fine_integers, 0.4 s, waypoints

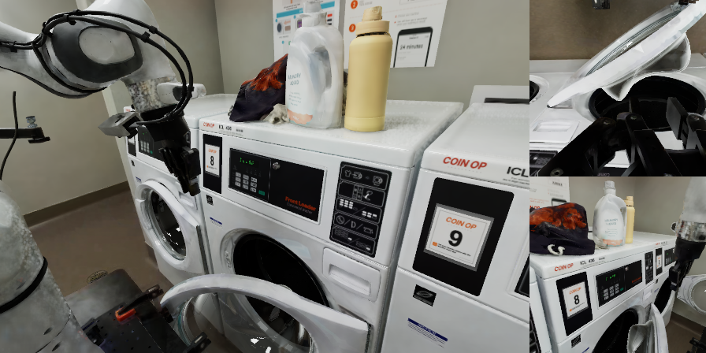R 308 -8 -66, 10 -15 -98, 8 99 -14, 31. Camera 55 -459 165, 67 62 -40, 66 -75 -5
30790,-765,-6602,1112,30310,-2166,3125

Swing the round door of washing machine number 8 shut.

30159,-4401,-13354,-186,31568,-793,0
